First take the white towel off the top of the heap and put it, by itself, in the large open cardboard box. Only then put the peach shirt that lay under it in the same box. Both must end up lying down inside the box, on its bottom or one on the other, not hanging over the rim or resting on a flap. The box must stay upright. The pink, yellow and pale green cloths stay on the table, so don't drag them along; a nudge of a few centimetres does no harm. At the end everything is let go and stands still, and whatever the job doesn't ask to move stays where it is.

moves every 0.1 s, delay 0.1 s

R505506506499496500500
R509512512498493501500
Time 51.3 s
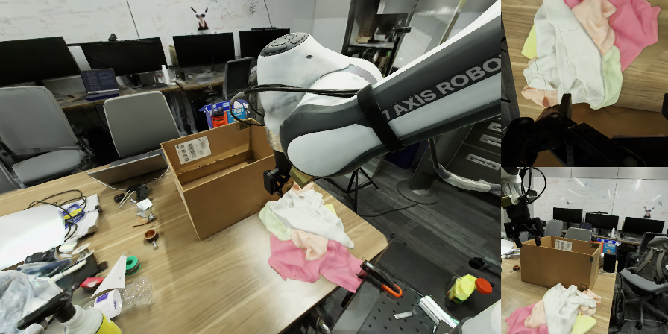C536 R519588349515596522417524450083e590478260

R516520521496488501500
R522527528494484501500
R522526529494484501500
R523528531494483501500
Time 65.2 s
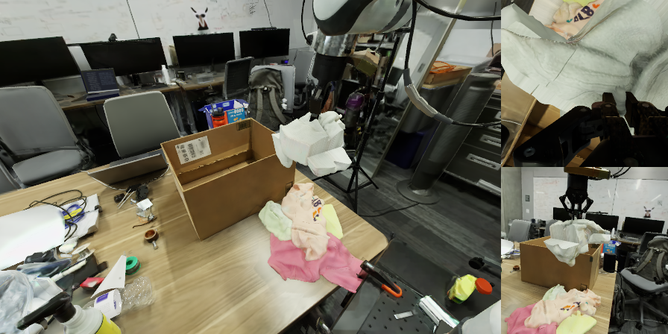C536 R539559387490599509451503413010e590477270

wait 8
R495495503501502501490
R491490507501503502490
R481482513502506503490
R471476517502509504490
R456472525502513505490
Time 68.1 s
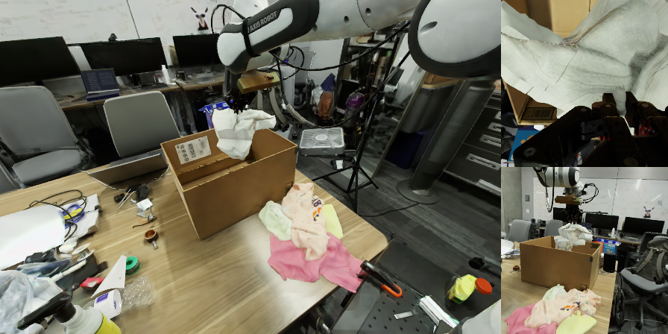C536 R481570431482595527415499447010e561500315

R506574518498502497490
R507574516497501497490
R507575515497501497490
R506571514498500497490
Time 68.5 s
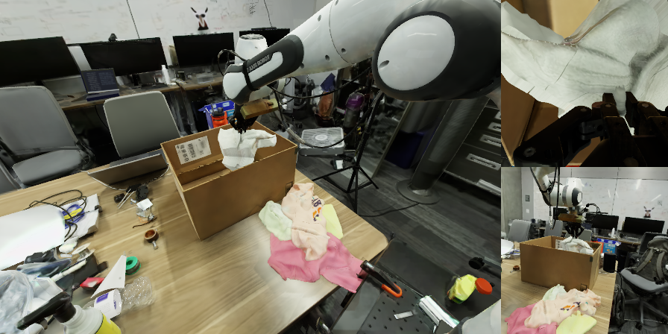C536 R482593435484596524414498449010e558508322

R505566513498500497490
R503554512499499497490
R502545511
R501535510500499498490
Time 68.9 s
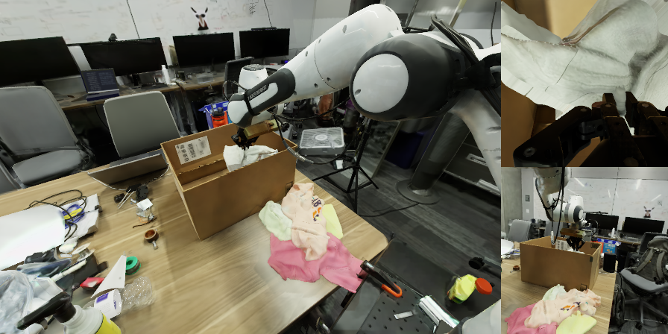C536 R484613437486597521413498450010e556516328

R502530509
R503529508500499498490
R503530508499499498490
R503531509500498497490
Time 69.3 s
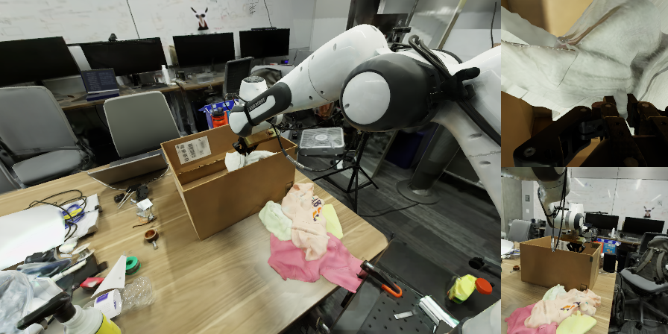C536 R484621438486597520413498450010e555522330

R503531509500498498490
R503522508
R504515506
R505510504500498497490
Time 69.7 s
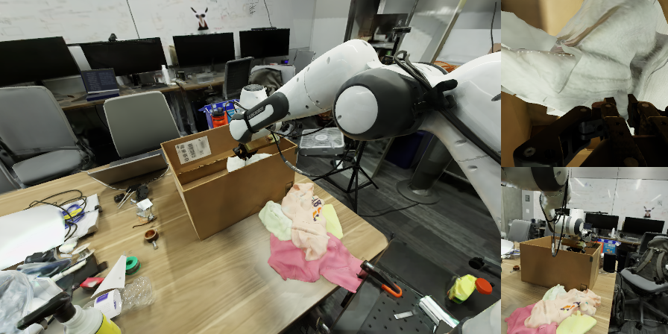C536 R484628440486597519413498450010e554526332

R505509503500498497490
R505509503500498497490
R505508502500498497490
R505507501
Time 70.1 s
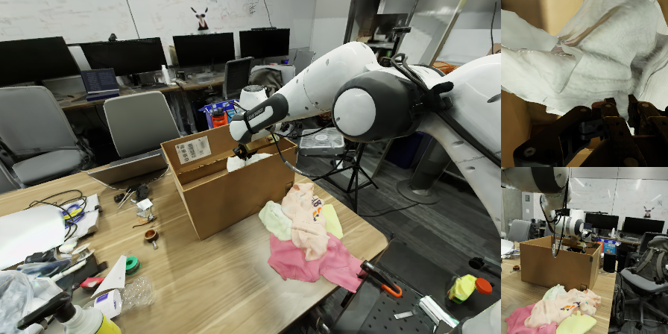C536 R484628440487597520413498450010e554527333

R505507501
R505506500
R505506499
R505506499
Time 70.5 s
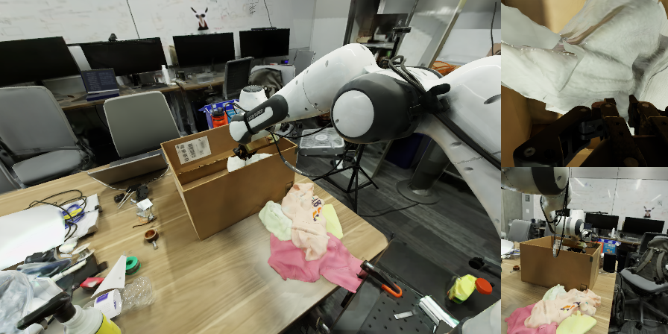C536 R484628441487597520414499449010e553528333

R505506499
R505506499
R505506499
R504506499
R505506499
R505506499
R505504499499500499540
R504503499499500499540
R505500499499500499540
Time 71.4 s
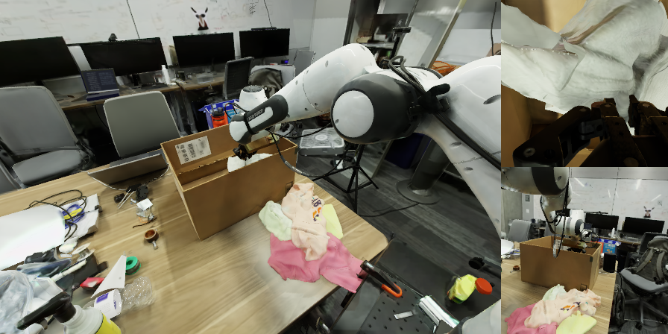C536 R484629441488597520414500448015e553528333

R503496497499501500540
R501488495498502500540
R500480493498502500540
R499465490498503500537
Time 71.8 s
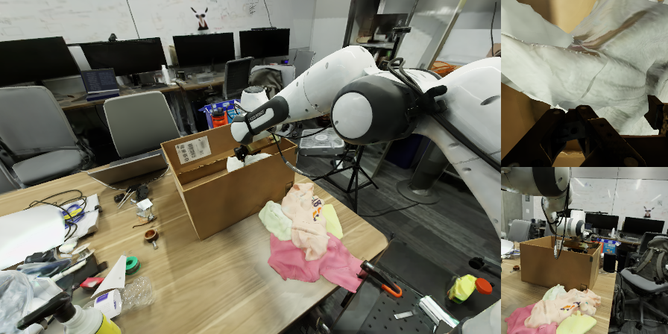C536 R486629442489597520415501448051e554528333

R498452488498504500528
R499435484497505500519
R500423480496506500510
R501415475495507500500
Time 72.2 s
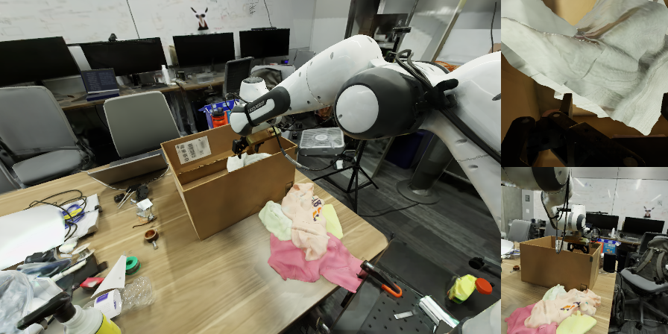C536 R486620442490598519414501448083e555525332

R501412472495508500500
R507415465495509500500
R513420460494510500500
R525432451494510501500
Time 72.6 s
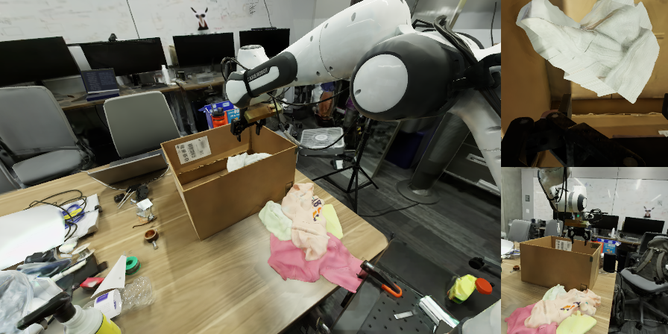C536 R489597439492598518412502452083e557514327

R536443444494510501500
R548460436494510501500
R556472430493510501500
R562484425493510501500
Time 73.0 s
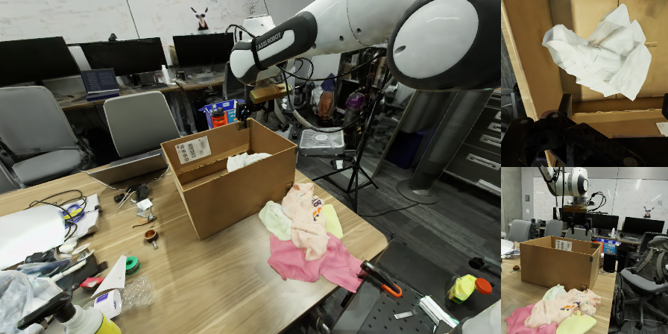C536 R498581431495599515410502457083e563502318

R564491423494510502500
R563500423495510502500
R561506425496510503500
R557519428497509503500
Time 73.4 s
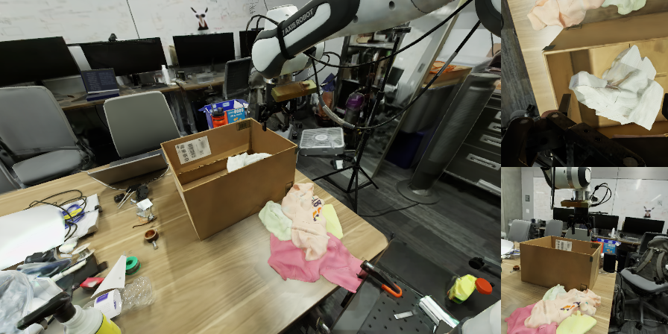C536 R517580416499600510408503462083e572490306

R552529432497509504500
R542543439497509504500
R534553446497509503500
R522561457497509503500
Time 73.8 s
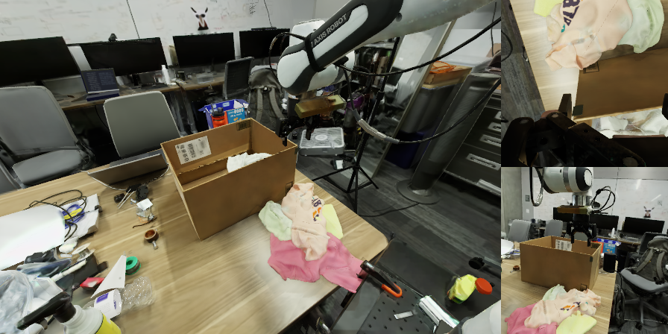C536 R533590402501600506405503468083e578484297

R513566466498509503500
R505568474498510503500
R501569480498510503500
R499564485498510503500
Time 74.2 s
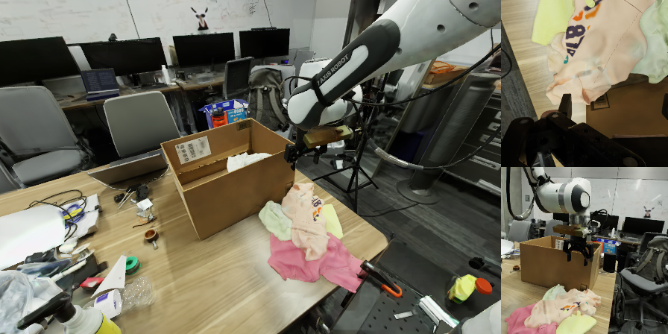C536 R538611394501600502404502471083e578485299

R499557488499509502500
R498544491499509502500
R498534492500509502500
R497524493500508502500
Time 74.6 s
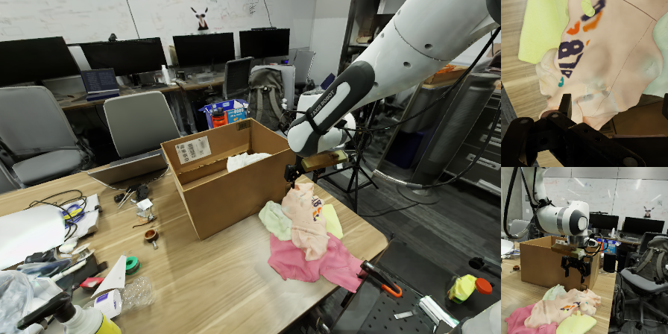C536 R539629392502600500403502474083e575490308

R497519493500508502500
R497510494501507502500
R497503495501507502500
R497497496501506502500
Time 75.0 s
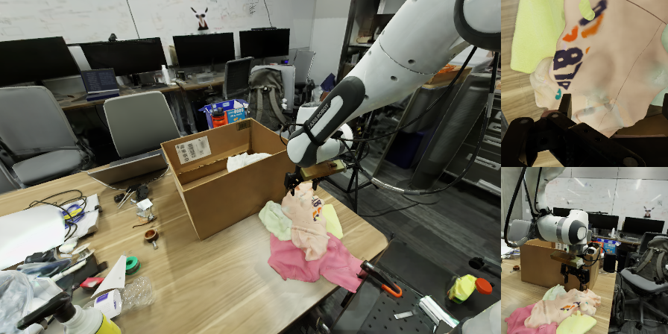C536 R539637391502600499403501475083e573493312

R497494496501506502500
R496493496501506502500
R496493496501506502500
R497494495501505502500
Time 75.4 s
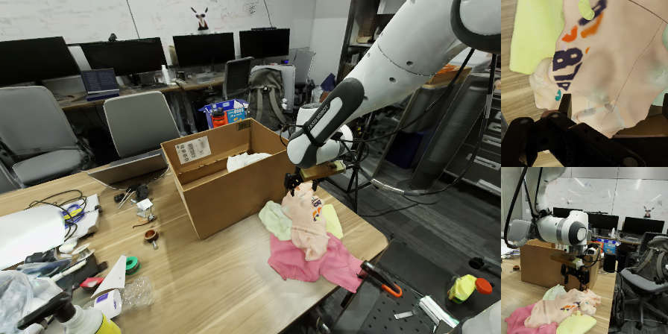C536 R539637391502600499403501477083e573493312

R497494495501504502500
R498495494
R499496493
R499497494
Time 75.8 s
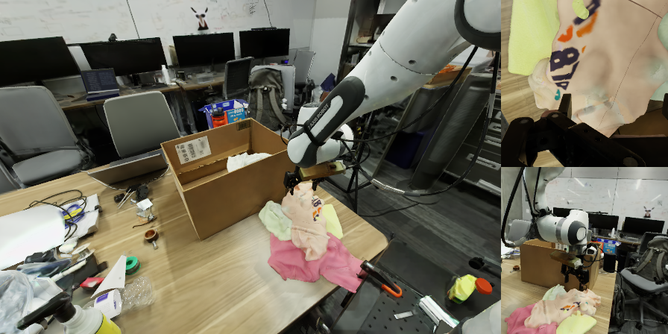C536 R539636391500600500402500481083e573493311

R499498496
hold
hold
R500502501
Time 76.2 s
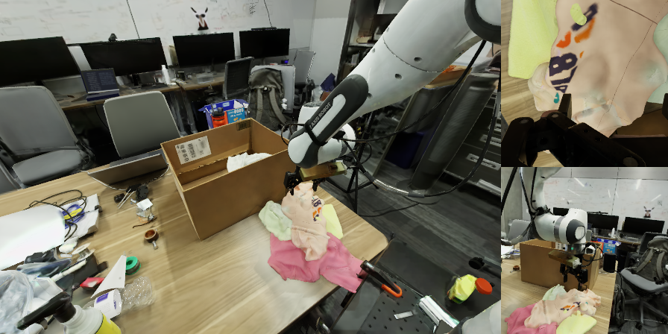C536 R538635390500600500402500481083e574492310

R500502502
R500502502
R500502502
R500502502
R500502502
R500502502
R500502502
R500508502
R500515502
R500529503
R500538503
R500535503
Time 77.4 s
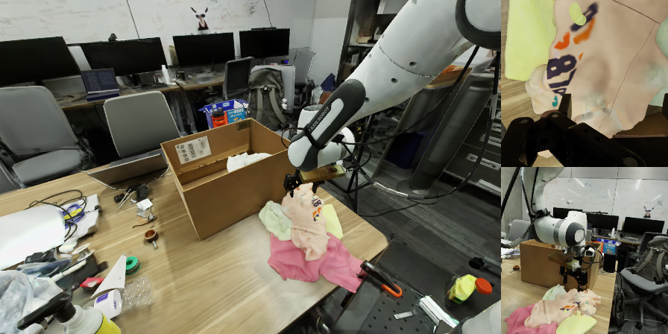C536 R538639389499600501402499481083e573493312

R500534505
R500528507
R500524508
R501521507
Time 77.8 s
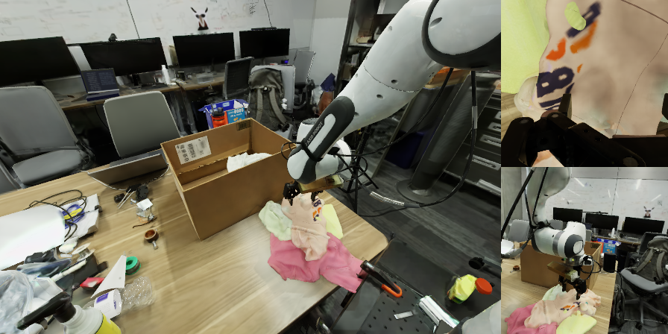C536 R538648389499600500402499481083e571498318

R501518507
R502513507
R502511507500501499500
R502510506
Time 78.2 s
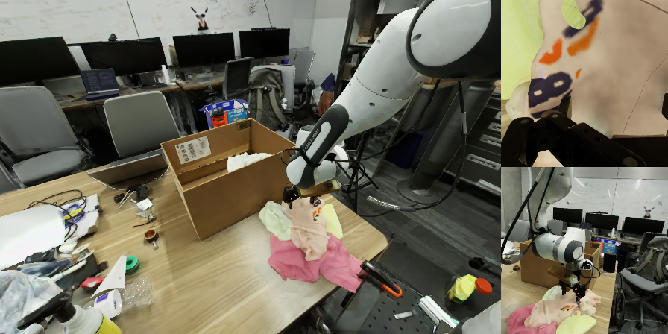C536 R538653389499600500402499481083e569501321

R502511506
R502512505
R501510505
R501508505
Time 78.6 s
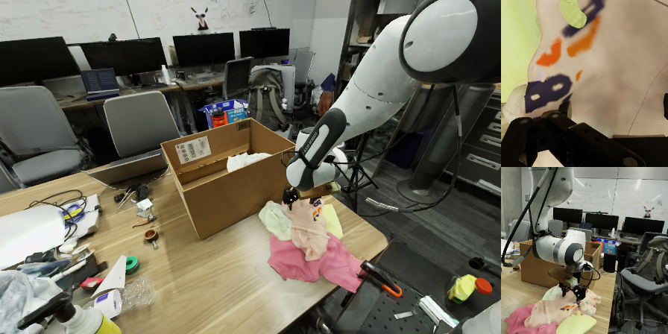C536 R538656390499600500402499482083e569503322

R501505505
R502503505
R502502505
R502501504
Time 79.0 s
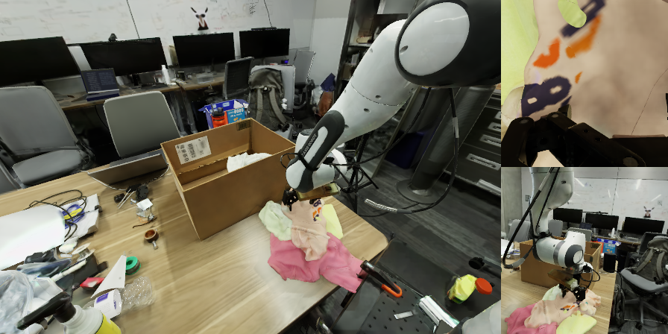C536 R538657390499600500402499482083e568504323

R502501504
R501501502
hold
hold
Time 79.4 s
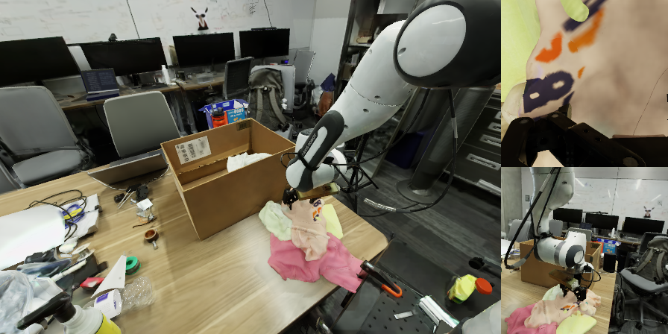C536 R538657391499600500402499482083e568504323

hold
hold
hold
R501499499500500499460
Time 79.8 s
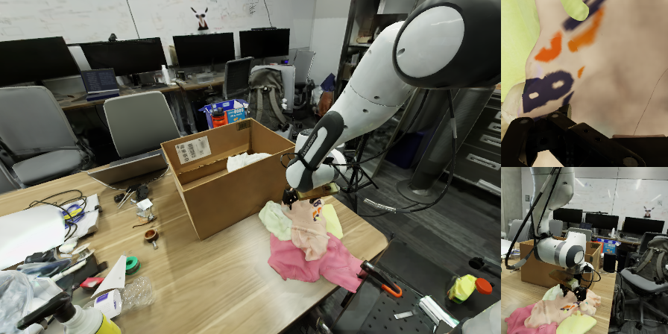C536 R538657391500600500402500482083e568504323

R501499499500500500460
R501499499500500500460
R500499499500500500460
R500499499500500500460
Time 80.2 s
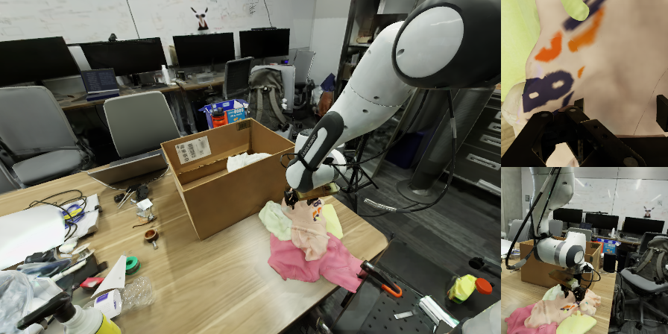C536 R538657391500600500402500482057e568504323

R500499499500500500460
R500499499500500500460
R500499499500500500467
R500500499499500500476
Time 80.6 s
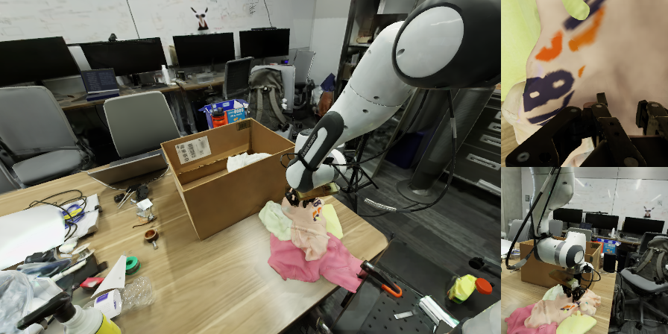C536 R538657391500600501402500482019e568504323

R501500498499500500486
R501500498499500500490
R501500498499500500490
R501500498499500500490
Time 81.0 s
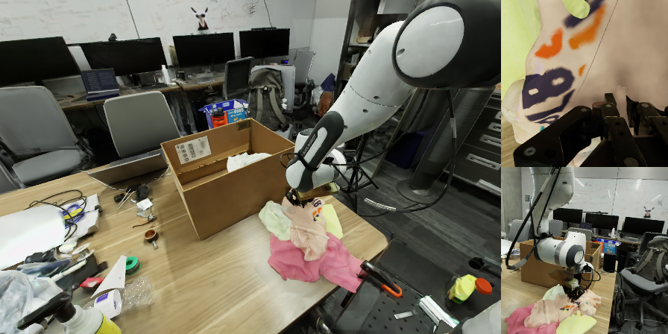C536 R538657391500600501402500482010e568504323

hold
hold
hold
hold
